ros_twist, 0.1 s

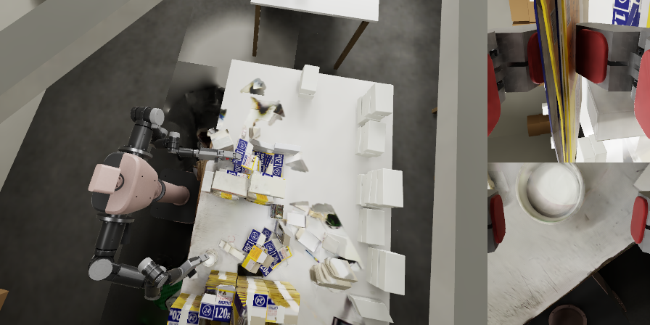R 420 -386 182, 19 -5 -98, -64 -76 -9, 106. L 551 296 263, 97 13 -19, -19 1 -98, 11. Camera 621 -17 1522, -3 22 -97, 98 17 1

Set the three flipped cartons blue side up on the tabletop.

right_twist: {linear: {x: 0.227, y: 0.164, z: -0.037}, angular: {x: 0.60, y: -0.63, z: -1.46}}
right_gripper: {position: 0.106}
left_twist: {linear: {x: 0.064, y: -0.072, z: 0.275}, angular: {x: 0.77, y: -0.22, z: -0.32}}
left_gripper: {position: 0.011}
